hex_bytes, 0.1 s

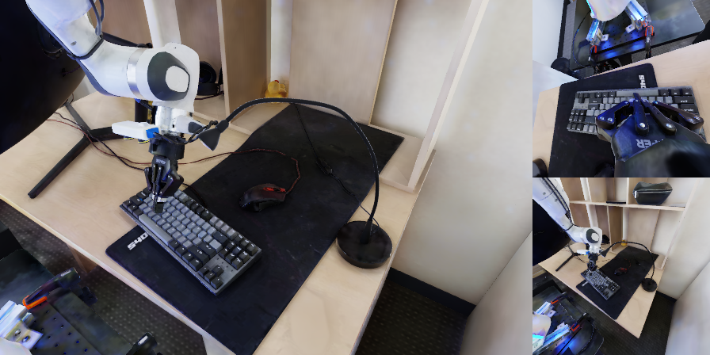R -242 548 546, -18 80 -57, -71 30 63, 0. Camera 609, 0 65 76, 100 0 0

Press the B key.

7E481082C800800800FF2
